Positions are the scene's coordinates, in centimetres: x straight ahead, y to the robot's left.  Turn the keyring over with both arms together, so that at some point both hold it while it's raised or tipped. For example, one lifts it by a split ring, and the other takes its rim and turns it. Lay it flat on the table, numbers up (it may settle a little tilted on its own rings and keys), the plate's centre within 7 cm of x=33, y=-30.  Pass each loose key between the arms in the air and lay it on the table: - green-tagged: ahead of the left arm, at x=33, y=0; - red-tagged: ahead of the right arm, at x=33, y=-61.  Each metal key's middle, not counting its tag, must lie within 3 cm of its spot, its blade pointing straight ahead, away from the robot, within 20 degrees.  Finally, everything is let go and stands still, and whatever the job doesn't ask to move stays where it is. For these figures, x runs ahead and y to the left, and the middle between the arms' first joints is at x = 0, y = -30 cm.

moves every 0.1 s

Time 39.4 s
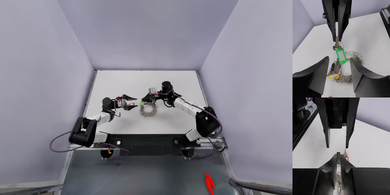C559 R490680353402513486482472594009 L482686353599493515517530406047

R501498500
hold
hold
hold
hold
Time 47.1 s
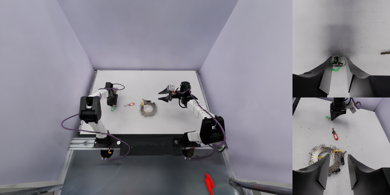C559 R521683364401513510507474596039 L425738372503598520600498496029

L497507492477499503490
L498502488484500502490
L498499486490500502490
L498499488493500502490
L498499493495500502490
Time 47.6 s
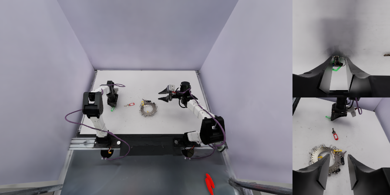C559 R521683364401513510507474596039 L425739371502600507600499497029

L499499495496500501490
L499500497497500501490
hold
hold
hold
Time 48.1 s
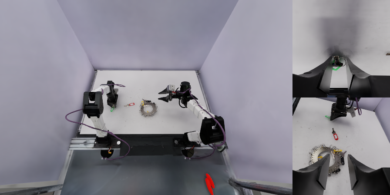C559 R521683364401513510507474596039 L424739370500600504600500497029

hold
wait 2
L501500501500500500518
L501500500500500500518
L500500500500500500517
hold
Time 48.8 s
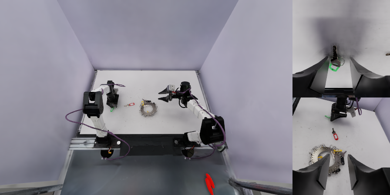C559 R521683364401513510507474596039 L424739370500600504600500497046

hold
hold
hold
L501484499500498500500
L501469499500496500500
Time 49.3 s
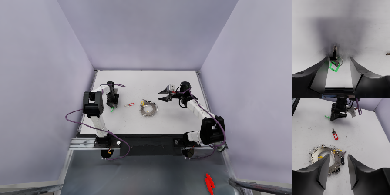C559 R521683364401513510507474596039 L424738370500600503600500498046

L506460501499481499500
L509455502500466499500
L513460500500454499494
L515466496500447499494
L516472495499444500493
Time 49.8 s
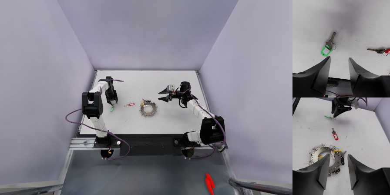C559 R521683364401513510507474596039 L428728372500600501593500538040

L516474497499442500500
L517476501501441501495
L519478503502441501500
L522483503502442502500
L523489504502441502500
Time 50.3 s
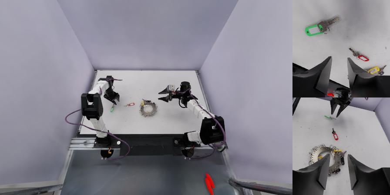C559 R521683364401513510507474596039 L434723372498600498549502587035

L526501504502441502500
L529511502502441502500
L527519500501448502500
L524521503502456502500
L514512507504469502500
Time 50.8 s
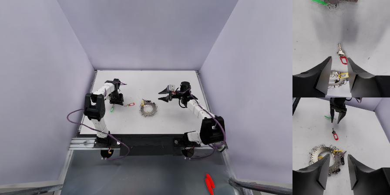C559 R521683364401513510507474596039 L445728372497600495492504600035

L505508506504480502500
L499505502502489501500
L497505499501494501500
L498504496
L498504495
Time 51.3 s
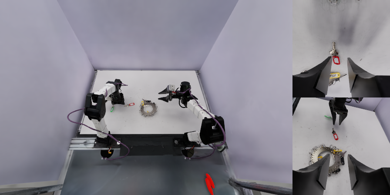C559 R521683364401513510507474596039 L446729374496600498479502598035

L498502496
L499499499
L499497501
L500497500
L500497500
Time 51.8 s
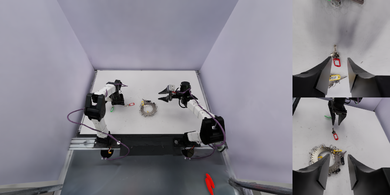C559 R521683364401513510507474596039 L446730374496600497478502598035

L500497500
L500498500
hold
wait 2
L505507498501505502495
L511515496501509503495
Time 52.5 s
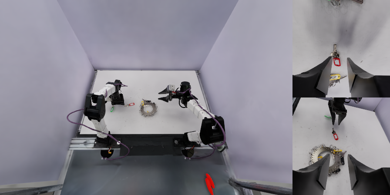C559 R521683364401513510507474596039 L446730373495600498479501598033

L510521495501509503500
L507523497500507502500
L501522499500503501500
L500522501
L499522500
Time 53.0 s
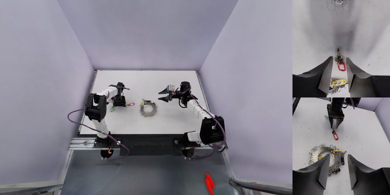C559 R521683364401513510507474596039 L448735371494600500485499599031

L499522500
L499522498497502501500
L499523496496502501500
L498519496496502501500
L498516496496501501500
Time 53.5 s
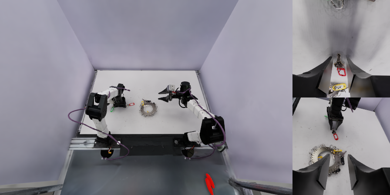C559 R521683364401513510507474596039 L448738371493600500485499599031

L499513497497501501500
L499512497497501501500
L499512497496501501500
L499512497496501501500
L499511497497501501500
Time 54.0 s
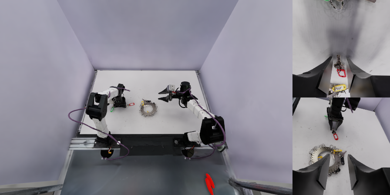C559 R521683364401513510507474596039 L448739371493600500485499599031

L499510497497501501500
L499510497497501501500
L499510497497501501500
L499510497497501501500
L499510497497501501500
L499510497497501501500
L499510497497501501500
L499510497497501501500
L499510497497501501500
L499510497497501501500
L499505498497501501500
L500501500497501501500
L500501500497501501469
L500501501497501501469
L500502499497501501481
L500502498497501501492
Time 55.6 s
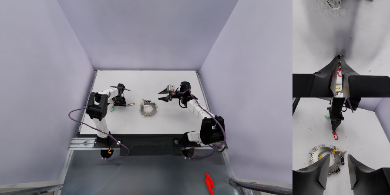C559 R521683364401513510507474596039 L448739372493600500485499599009

L500502498497501501492
L500502499497501501492
L500502498
L500502498
L500502498
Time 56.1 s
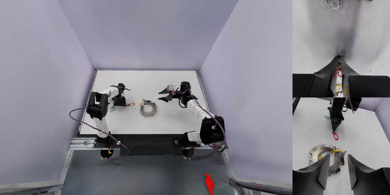C559 R521683364401513510507474596039 L448739372493600498486501599009

L500502499
L500502499
L500502499
L500502498
L500502499
L500502499
L500502499
L500502499
L500502499
L500502499
L500486500502502498492
L500471501505503496492
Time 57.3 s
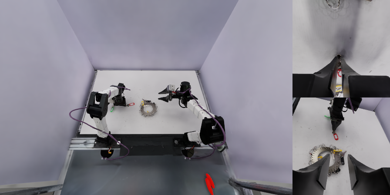C559 R521683364401513510507474596039 L448739372493600498486501599009

L505449500511509490492
L509427501517514485492
L522422501527523478492
L529431496532530475492
L536451491534536475492
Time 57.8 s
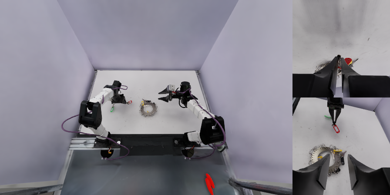C559 R521683364401513510507474596039 L451722370506599514504485599009

L541460494537540476492
L543458502542542476492
L545453505546543477492
L545448506550543478492
L545446505552543479492
